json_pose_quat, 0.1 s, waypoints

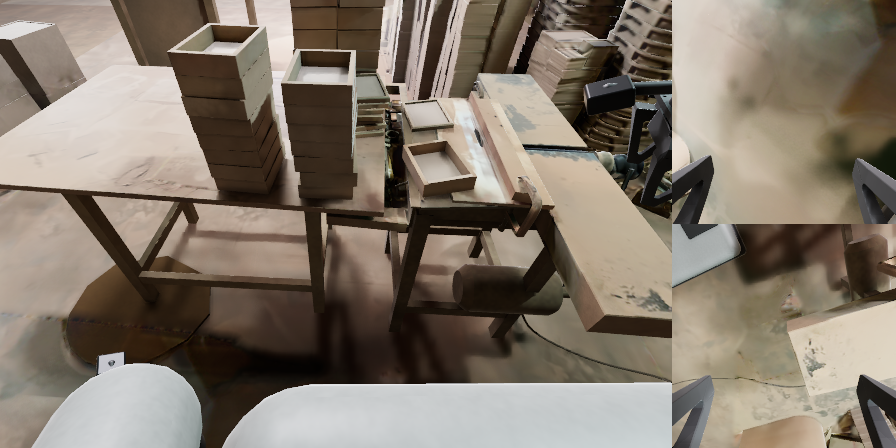R 400 -333 271, 1 -1 -100, 92 -38 1, 89. L 219 470 -151, 15 50 -85, 37 -83 -43, 89. Base. Camera 63 61 531, 70 0 -72, 0 -100 0
{"right": {"position": [0.400, -0.333, 0.271], "rotation": [0.005, 0.831, 0.557, 0.001], "gripper": 0.089}, "left": {"position": [0.219, 0.470, -0.151], "rotation": [0.245, -0.948, -0.163, -0.119], "gripper": 0.089}, "base": [0.000, 0.000, 0.000]}

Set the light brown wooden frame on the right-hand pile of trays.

{"right": {"position": [0.399, -0.332, 0.271], "rotation": [0.001, 0.830, 0.557, -0.001]}, "left": {"position": [0.220, 0.470, -0.151], "rotation": [0.247, -0.948, -0.159, -0.124]}, "base": [0.010, 0.000, 0.007]}
